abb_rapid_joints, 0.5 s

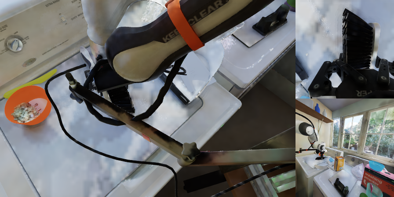R joints 43 38 15 -98 -5 139 52, 583 -371 24, 12 5 -99, 99 10 12, 72. Camera 566 -62 533, -13 -44 -89, -96 28 0
MoveAbsJ [42.9,37.5,14.6,-98.4,-4.9,139.2,51.5], vmax, fine, tool0;
g_MoveTo 72.2;

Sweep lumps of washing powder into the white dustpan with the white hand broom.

MoveAbsJ [43.7,39.1,13.9,-95.9,-4.9,139.1,54.0], vmax, fine, tool0;
g_MoveTo 32.1;
